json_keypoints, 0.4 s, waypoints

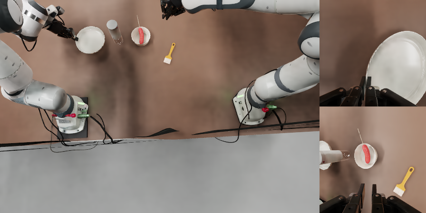R 391 -43 272, 0 43 -90, 1 -90 -43, 15. L 426 508 44, -7 -46 -88, -13 -87 47, 5. Camera -214 14 1116, 17 -1 -98, -5 -100 0
{"right": {"points": [391.5, -94.5, 379.9, 390.9, -26.7, 279.3, 391.1, -58.5, 264.0]}, "left": {"points": [434.2, 563.2, 149.7, 424.2, 496.8, 49.5, 427.4, 518.7, 37.8]}}

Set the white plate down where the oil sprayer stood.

{"right": {"points": [391.5, -94.5, 379.8, 391.0, -26.9, 279.2, 391.2, -58.3, 264.1]}, "left": {"points": [442.0, 568.4, 131.6, 431.6, 505.9, 29.1, 434.4, 523.6, 20.1]}}
